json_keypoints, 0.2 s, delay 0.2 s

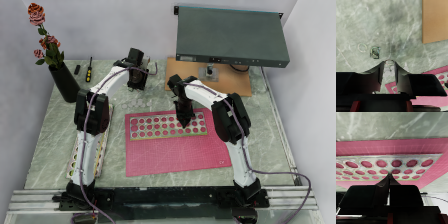R 328 -91 17, -1 -1 -100, 7 -100 1, 0. L 520 121 50, 48 -16 -86, -30 -96 1, 30. Camera -170 6 949, 52 -2 -85, -2 -100 1
{"right": {"points": [328.8, -89.3, 137.1, 326.8, -80.7, 17.0, 328.3, -100.6, 17.2]}, "left": {"points": [462.6, 139.9, 153.2, 512.7, 96.9, 49.9, 527.7, 145.1, 49.4]}}

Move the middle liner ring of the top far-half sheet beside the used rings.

{"right": {"points": [326.5, -89.1, 134.1, 323.9, -80.7, 14.0, 325.4, -100.7, 14.2]}, "left": {"points": [499.0, 139.8, 149.2, 566.1, 98.0, 56.8, 578.2, 135.8, 57.0]}}
